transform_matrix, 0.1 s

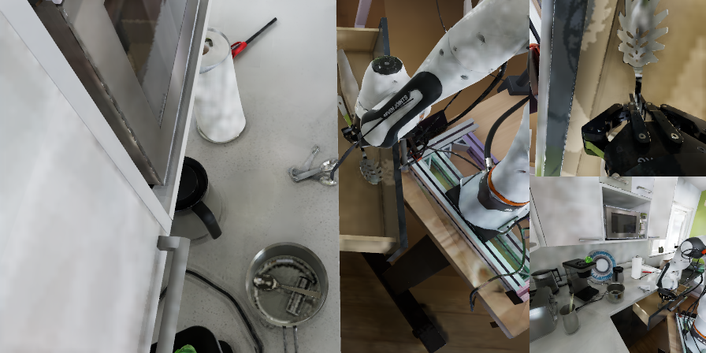R 342 187 -116, -2 0 -100, 29 96 0, 10. Camera -79 734 948, 39 -20 -90, -48 -88 -1
matrix: -0.958 0.287 -0.024 0.342 0.287 0.958 0.002 0.187 0.023 -0.005 -1.000 -0.116; gripper: 0.010

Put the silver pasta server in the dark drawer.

matrix: -0.960 0.279 -0.002 0.354 0.279 0.960 0.003 0.184 0.002 0.003 -1.000 -0.144; gripper: 0.000
